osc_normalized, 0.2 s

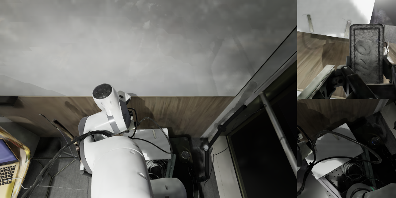R 352 138 269, 10 -5 -99, -17 98 -7, 51. Camera -2 6 1054, 54 -1 -84, -2 -100 0

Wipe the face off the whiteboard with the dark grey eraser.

[-0.132, -0.043, -0.316, -0.023, 0.194, 0.024, 0.76]
